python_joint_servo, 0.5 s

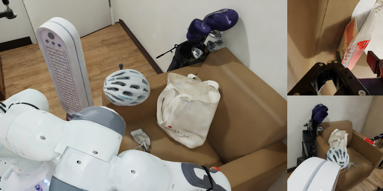R joints -74 60 26 -100 49 141 -95, 509 -374 48, 64 45 -62, -7 84 54, 49. Camera 35 -584 1050, 42 54 -73, 79 -61 0
arm.servo_j([-1.296, 1.045, 0.451, -1.747, 0.854, 2.455, -1.649])
arm.gripper.move(0.049)

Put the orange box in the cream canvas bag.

arm.servo_j([-1.300, 1.081, 0.462, -1.714, 0.851, 2.464, -1.654])
